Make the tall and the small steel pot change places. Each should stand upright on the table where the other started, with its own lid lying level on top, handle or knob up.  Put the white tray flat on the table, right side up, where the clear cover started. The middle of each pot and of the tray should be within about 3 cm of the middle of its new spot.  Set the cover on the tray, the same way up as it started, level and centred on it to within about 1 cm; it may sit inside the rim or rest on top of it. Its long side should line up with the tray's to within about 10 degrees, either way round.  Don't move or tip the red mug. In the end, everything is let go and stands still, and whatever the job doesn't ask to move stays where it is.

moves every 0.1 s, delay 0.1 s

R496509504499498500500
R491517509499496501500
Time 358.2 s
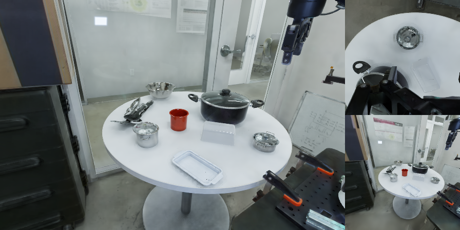C526 R589525387513598515431520430082e647444278

R481537519498492502500
R472554527496488503500
R466568533494485503500
R463575537493483502500
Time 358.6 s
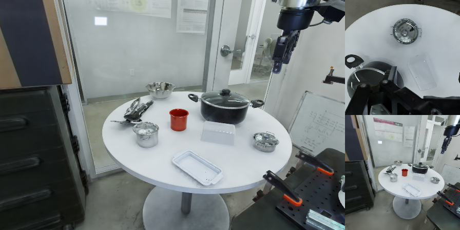C526 R583534391509598516436518425082e643439286

R462578541492482502500
R462579543492482501500
R460578546493482501500
R458577548493483501500
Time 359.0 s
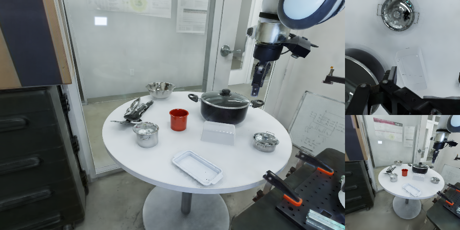C526 R573556400503599511450511414082e629430310

R457578548493483501500
R457580549493483500500
R460578547494484500500
R463577544494485500500
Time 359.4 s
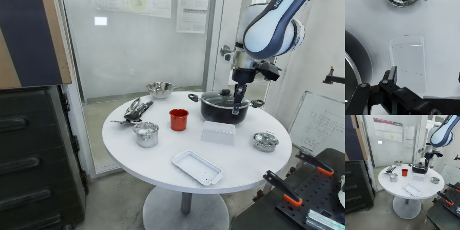C526 R563577411501600504464504407082e609432337

R471564533496490500500
R480552524498494501500
R488531517500497501500
R492515512
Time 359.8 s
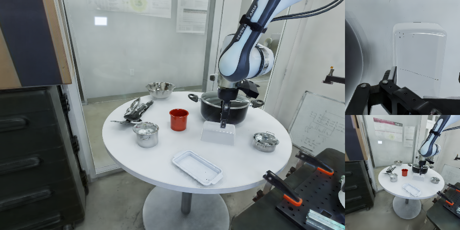C526 R556596418502600500474500404082e594442355

R494503510
R494497508
R495496507
R496497506
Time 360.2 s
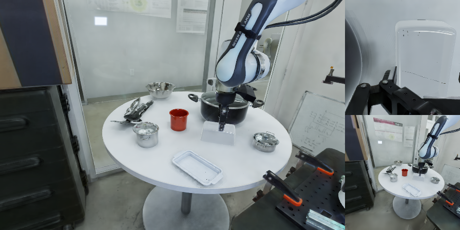C526 R555599419502600500474500403082e591445358

R497497505
R498498503
hold
hold
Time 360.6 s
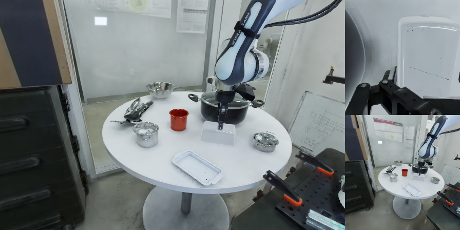C526 R554599420501600500475500403082e592445358

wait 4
R499501501
R497502502
R497503503
R496505503
R497507503
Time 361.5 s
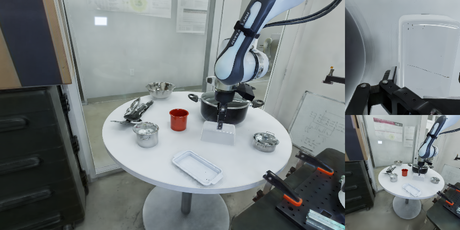C526 R554598421500600500475500403082e592445358

R498508502
R499509502
R499510502
R499511501
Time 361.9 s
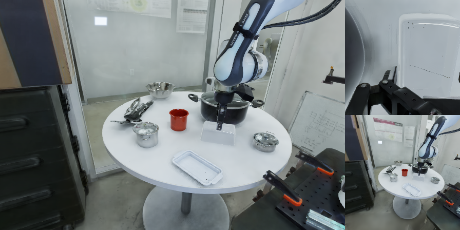C526 R554599421500600500475500403082e591446359

R499512501
R500510501
R500511501
R500511501
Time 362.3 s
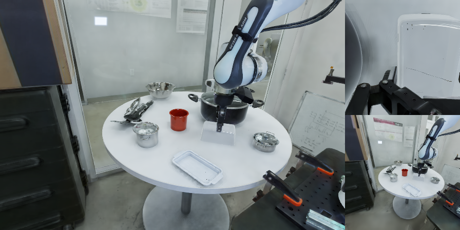C526 R554602420500600500475500403082e590447360

R500511501
R500509501
R499506501
R499504502
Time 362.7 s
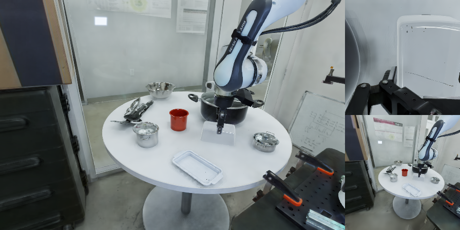C526 R554604420500600500475500403082e590448361

R499503502
R499503502
R499503501
R499503501
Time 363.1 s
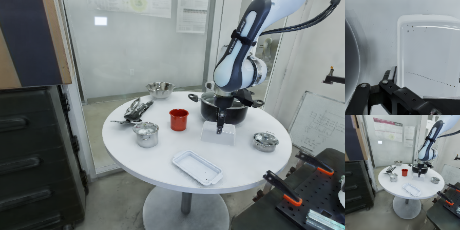C526 R554604420500600500475500403082e589448361

hold
hold
hold
hold
